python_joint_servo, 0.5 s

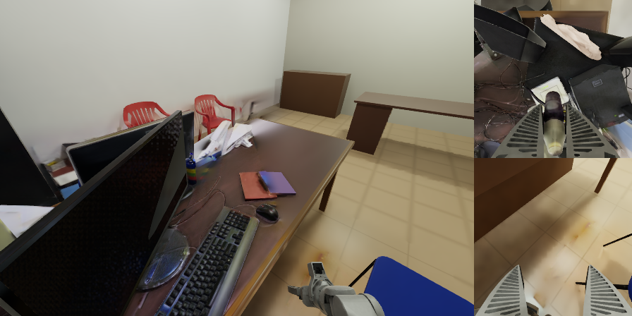R joints -67 -1 0 -102 0 -54 -1, 448 -245 -173, 52 -3 -85, -1 -100 3, 119. L joints -97 15 -84 -127 31 -5 53, 33 619 288, 10 8 -99, -78 63 -3, 42. Base. Camera 46 27 670, 86 0 -50, 0 -100 0
right.servo_j([-1.166, -0.017, 0.003, -1.777, 0.000, -0.935, -0.013])
right.gripper.move(0.119)
left.servo_j([-1.692, 0.254, -1.465, -2.214, 0.540, -0.094, 0.919])
left.gripper.move(0.042)
base.move(0.000, 0.000, 0.000)

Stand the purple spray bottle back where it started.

left.servo_j([-1.393, 0.136, -1.888, -1.787, 0.259, -0.427, 0.978])
left.gripper.move(0.036)
